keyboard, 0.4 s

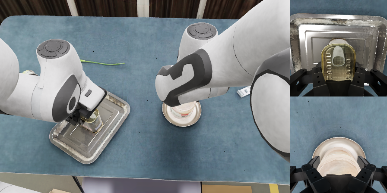R 132 761 424, 0 100 0, 98 0 -20, 78. L -199 743 352, 0 100 -1, -51 -1 -86, 51. Camera 811, 0 87 49, 100 0 0

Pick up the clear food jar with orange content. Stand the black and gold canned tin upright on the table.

R> d8 r47 w5 e14 x40 L> d32 r40 s13 q7 x40
